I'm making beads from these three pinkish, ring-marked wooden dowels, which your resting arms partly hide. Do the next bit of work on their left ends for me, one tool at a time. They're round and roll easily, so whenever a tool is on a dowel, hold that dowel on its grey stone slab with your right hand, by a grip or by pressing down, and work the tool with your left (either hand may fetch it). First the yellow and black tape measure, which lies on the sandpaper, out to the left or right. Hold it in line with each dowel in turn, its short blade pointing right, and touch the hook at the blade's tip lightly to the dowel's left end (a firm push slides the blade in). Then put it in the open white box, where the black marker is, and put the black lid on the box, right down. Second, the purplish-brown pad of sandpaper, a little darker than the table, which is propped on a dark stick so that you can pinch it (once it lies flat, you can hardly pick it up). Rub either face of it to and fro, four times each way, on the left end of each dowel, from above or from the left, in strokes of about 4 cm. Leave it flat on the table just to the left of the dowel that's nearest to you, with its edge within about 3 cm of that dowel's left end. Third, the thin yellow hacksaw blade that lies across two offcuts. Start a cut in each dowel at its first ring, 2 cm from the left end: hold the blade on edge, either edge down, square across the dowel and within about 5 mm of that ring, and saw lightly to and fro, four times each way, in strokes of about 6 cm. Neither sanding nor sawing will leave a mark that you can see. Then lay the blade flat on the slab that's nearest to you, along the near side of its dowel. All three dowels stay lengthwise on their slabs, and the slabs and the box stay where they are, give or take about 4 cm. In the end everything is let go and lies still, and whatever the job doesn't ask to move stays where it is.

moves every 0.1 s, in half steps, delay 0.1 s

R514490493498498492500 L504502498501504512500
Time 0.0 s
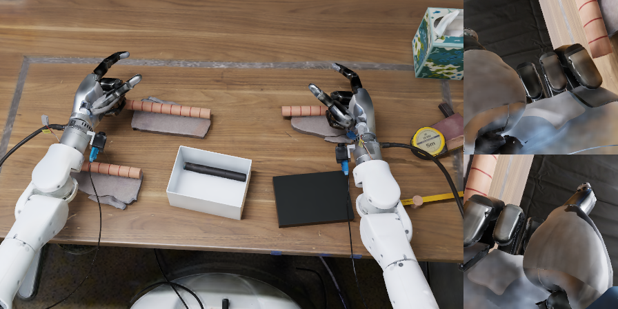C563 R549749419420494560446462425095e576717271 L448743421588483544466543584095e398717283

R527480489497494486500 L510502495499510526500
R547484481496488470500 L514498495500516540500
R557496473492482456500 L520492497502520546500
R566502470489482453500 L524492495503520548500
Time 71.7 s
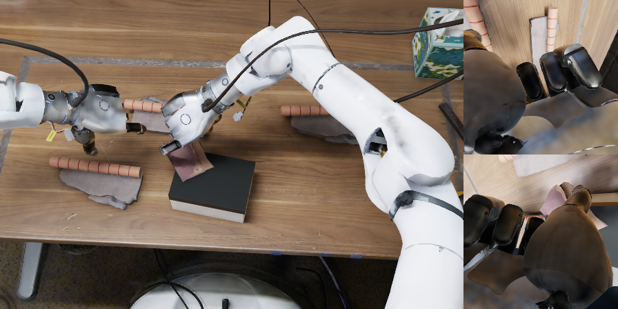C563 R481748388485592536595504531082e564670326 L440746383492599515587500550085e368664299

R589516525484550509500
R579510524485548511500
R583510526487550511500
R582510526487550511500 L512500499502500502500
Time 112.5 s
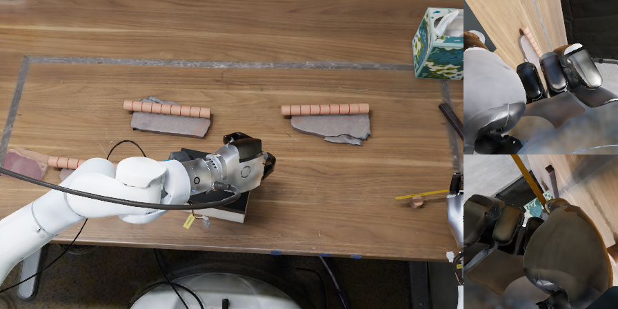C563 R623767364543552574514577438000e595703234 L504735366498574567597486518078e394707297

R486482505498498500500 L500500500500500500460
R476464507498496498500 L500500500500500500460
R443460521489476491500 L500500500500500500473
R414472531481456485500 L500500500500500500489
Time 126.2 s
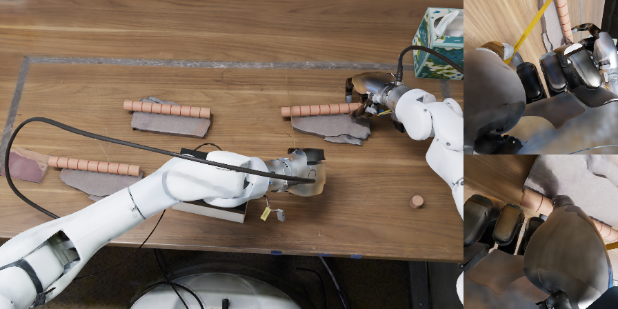C563 R569771416479598501495500400019e594689295 L536763368498587549597490521000e423711307

L503466480
L502472492
L502488500
hold
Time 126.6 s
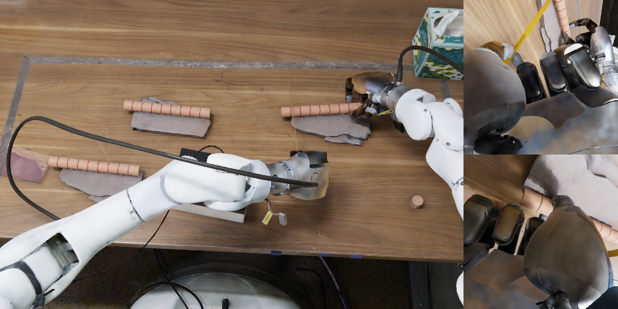C563 R569771416479598501495500400019e594689295 L536759365499587549597490521000e422711307

hold
hold
R500500500500500500533 L482484501
R500500500500500500533 L468470502498502500500
R492468502502500502517 L434470504
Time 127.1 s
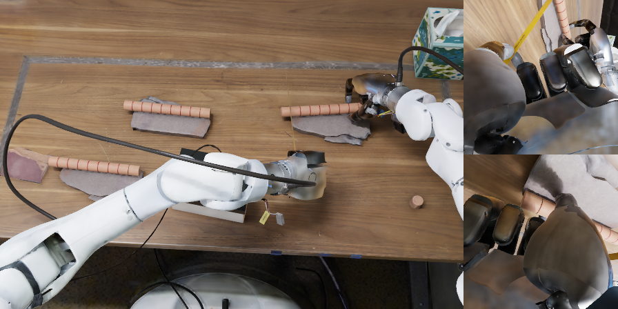C563 R569772415480598500494499400043e594689294 L533757365499588547598491520000e418710306

R480434505 L406478505502504498500
R430432510504502502500 L392486504
R382446512506504502500 L396486498502504500500
R350468504 L398486498500506500500
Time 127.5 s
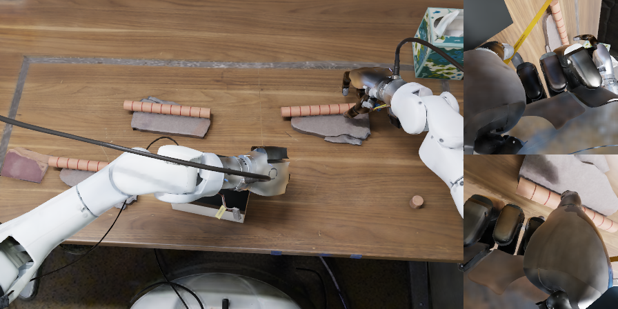C563 R559764415480598500491499400046e594690293 L512754365500588548598491518000e402707303

R352474502504502502500 L398488500
R360478502502504502500 L394490504502504498500
R358482502502504502500 L394492500502506498500
R362484503504504502500 L394492500
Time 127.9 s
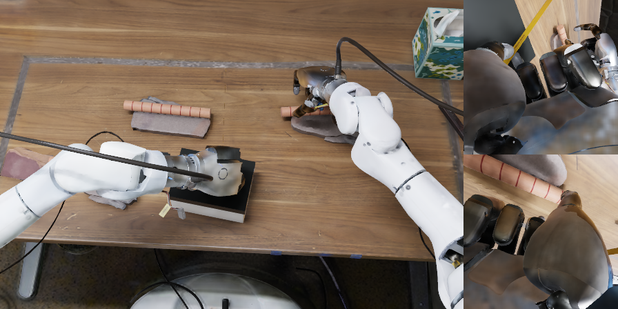C563 R531763414480598501488498401046e586696297 L490753365503588547599490513000e384698296

R364482505504504502500 L396492502500504500500
R368486503502504502500 L396494500
R368488505502504502500 L392496502500504502500
R372496505502506500500 L392498502
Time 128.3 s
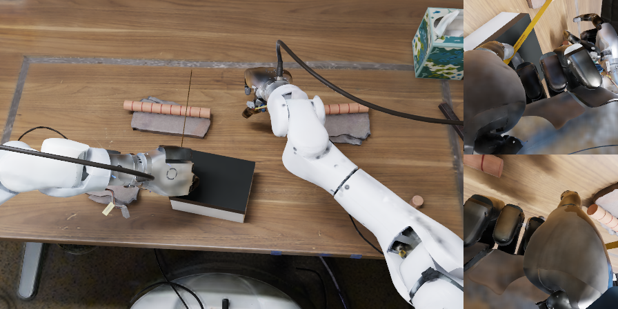C563 R502762414479598502485499401046e570701304 L468752364504588547599490510000e371686288

R374500505502506500500 L392498502500504500500
R394506506 L392504502
R418512508502504500500 L390506502500502500500
R463524512 L410514501
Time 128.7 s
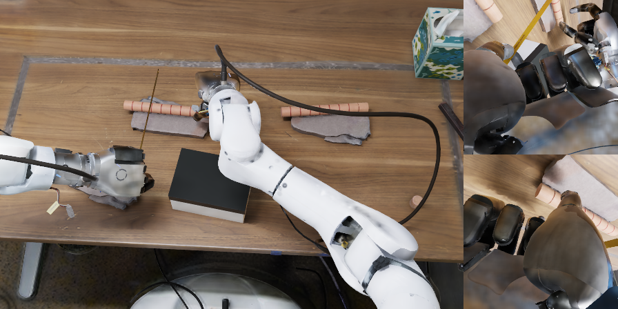C563 R479765413479598503482499402046e553703309 L446752364506588547599490507000e363674280

R486530509 L428522502500500500500e493492478
R505528510 L464530500e503524484
R498518506 L486532503
R500502508 L500516502
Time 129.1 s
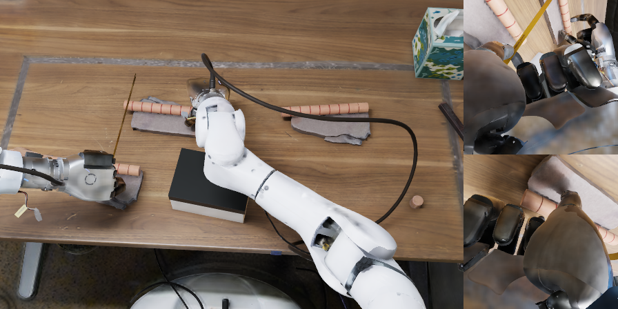C563 R477772413480598503481499402046e547704309 L437758364506588547599490506000e362672277

R500492508 L500504500
R500490508
R500490508
R498490508
R500490508
R500492506
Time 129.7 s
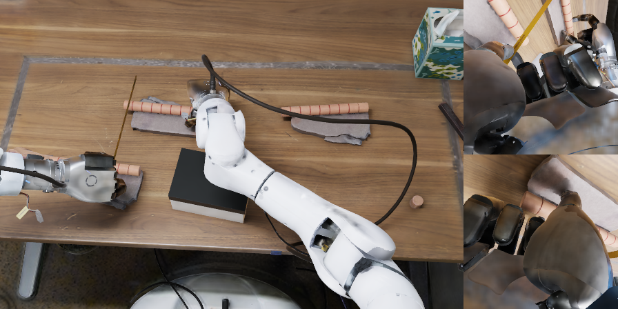C563 R478772414480598503481499402046e547704309 L437758364506588547599490507000e362673277

R498494504
R498496502
R498496502
R498496502
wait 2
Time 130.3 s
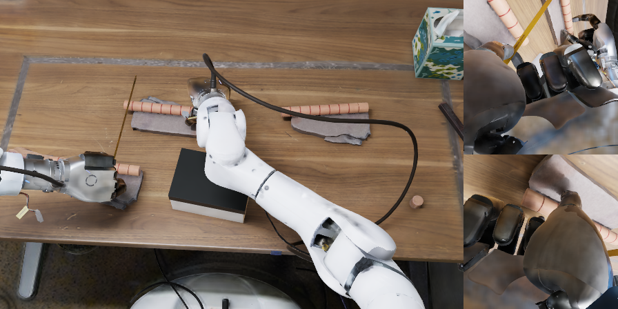C563 R478771414480598504481500402046e547704309 L437758364506588547599490507000e362673277

hold
hold
R498500500500500500462 L500504500
R498498498500500500462 L500508500500502500500
R500498500500500500488 L502510498
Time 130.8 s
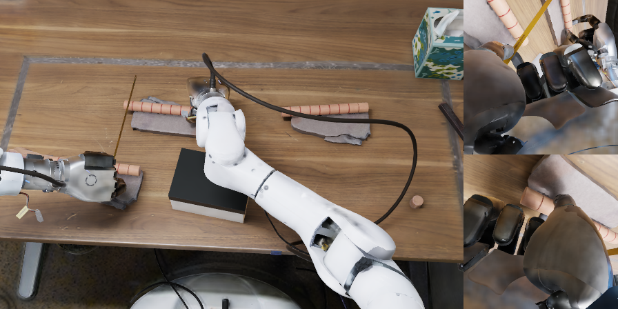C563 R477771414479598504481500402020e547704309 L437759364506588547599490506000e362674277

R500500500500502500494 L502510498e508528496
R502504500500502500494 L500508500e508534494
R502506500500500500494 L498508500
R502506500500500500504 L502510540496500502500
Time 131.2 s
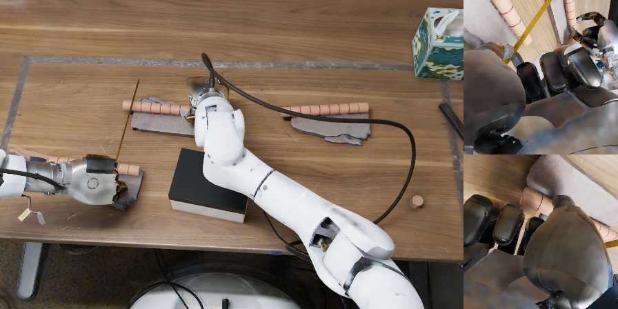C563 R477771414479598504481500402020e547704309 L437761364506588547599490506000e364679277

R502504498 L508516574492500502500
L503500520
R502502498 L491490446496500500500
L487492407494502502500
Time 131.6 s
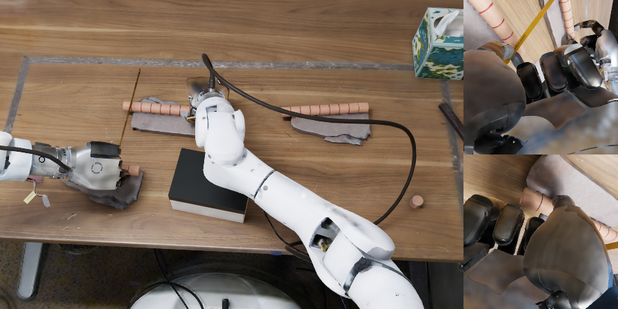C563 R477771414479598504481500402020e547704309 L437761366506590543599490507000e366682280

L491492404
L499500480496502502500e503516488
L511512551494502502500e536586542
L517504595
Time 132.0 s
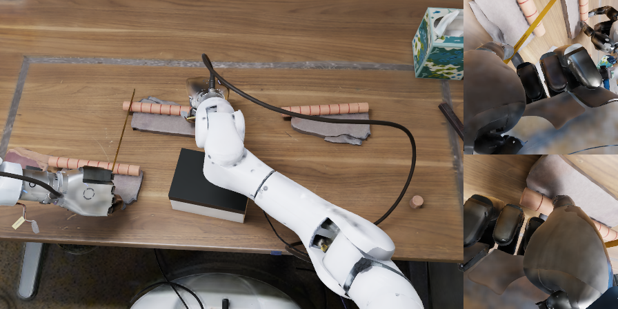C563 R477771414479598504481500402020e547704308 L437762360506592539599491506000e364679277

L509504602496498500500
L503498520
L493488446496500500500
L485492409494502504500
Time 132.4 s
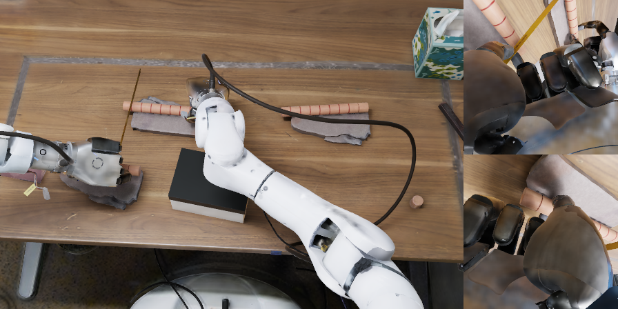C563 R477771414479598504481500402020e547704308 L437761366506593537599491507000e368685283

L489492406
L499500482496502502500
L509510554
L513508591496500500500
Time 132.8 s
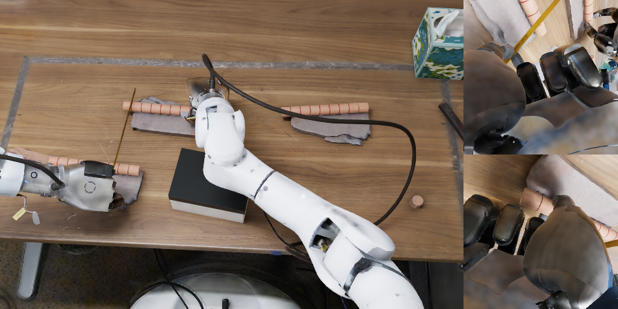C563 R477771414479598504481500402020e547704308 L437762361505594534600493506000e366682280

L511508596
L501498520494498500500
L493490444494498500500
L483492409496502502500
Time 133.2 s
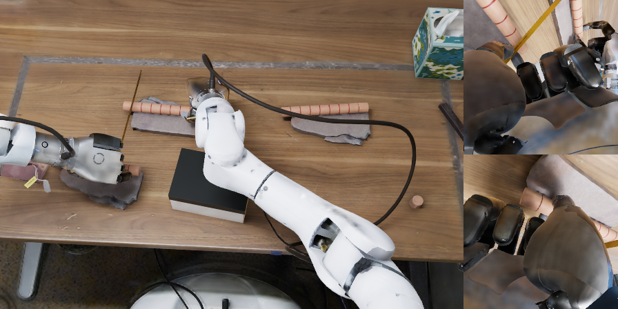C563 R477771414479598504481500402020e547704308 L437761366504595531599493508000e370686287

L489492404496502502500e456446436
L499502480e494488498
L507512556496502502500
L513510589494500500500
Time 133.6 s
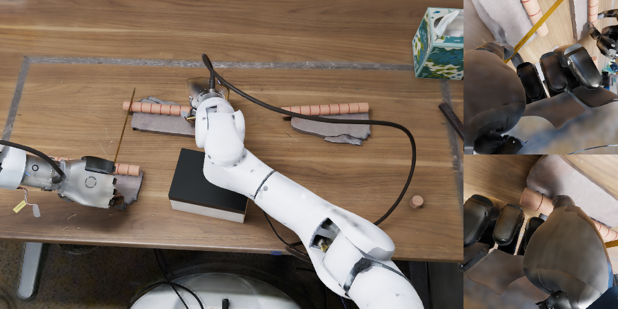C563 R477771414479598504481500402020e547704308 L437762361504596528600494507000e368683284

L509508596
L501498520496500500500
L493490442494500500500e466462470
L485492407494500504500e449448443
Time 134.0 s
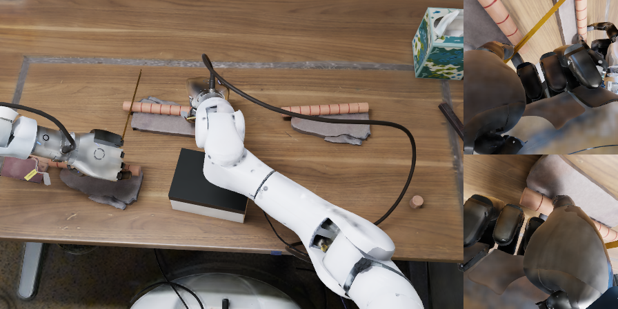C563 R477771414479598504481500402020e547704308 L438761366505597525599493508000e372685292

L487496405494502504500
L501504478494504502500
L507512554
L513508591496498500500
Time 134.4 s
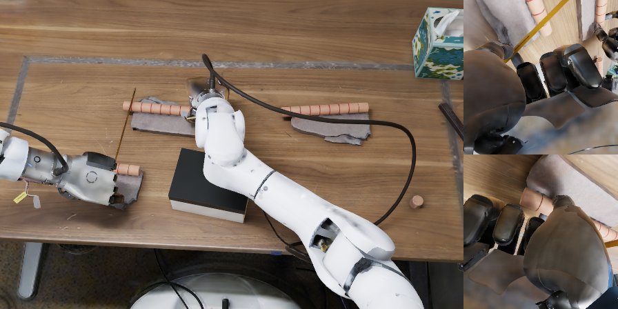C563 R477771414479598504481500402020e547704308 L437762361503598522600495507000e369681289

L509508596
L505502548496500500500
L498496498e492474508
L493482480e475466491
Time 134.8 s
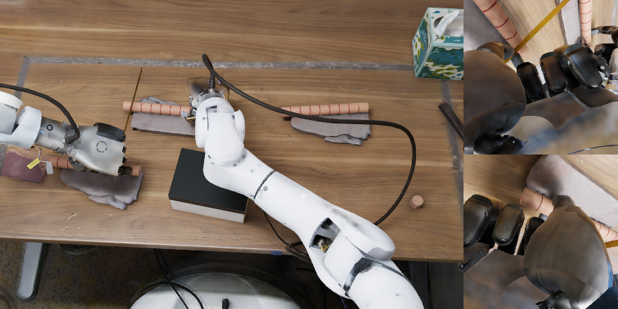C563 R477771414479598504481500402020e547704308 L439762371504598519599494508000e375684300

L491470482
L502476492
L500492500
hold
